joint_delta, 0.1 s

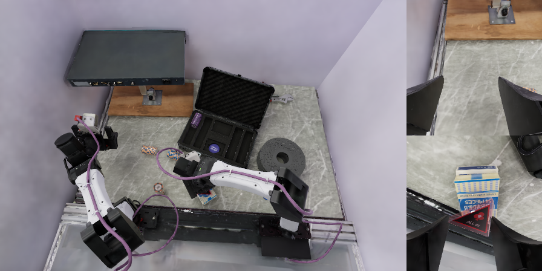R joints 70 109 82 -54 6 38, 118 36 80, 15 10 -98, 54 -84 0, 61. L joints 42 56 34 -5 37 17, 287 434 189, 93 2 -36, 2 -100 0, 83. Camera -86 30 956, 46 1 -89, 6 -100 2

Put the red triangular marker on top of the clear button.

R501491501494509503486 L500500500500500500501
